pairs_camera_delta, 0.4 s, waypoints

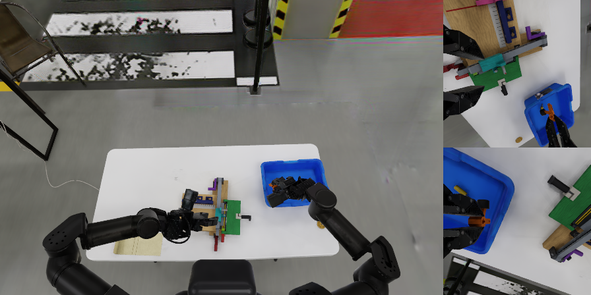R 253 178 1262, -24 7 97, -43 -90 -5, 18. L -43 303 1160, 51 12 85, 84 17 -52, 47. Camera 1339, -2 -49 -87

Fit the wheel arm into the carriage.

R: position x=-50 y=+18 z=-84 rotation rx=+21.5 ry=-16.2 rz=+1.9 grip=-18 | L: position x=-17 y=-24 z=-16 rotation rx=+18.7 ry=+16.5 rz=+10.3 grip=+1
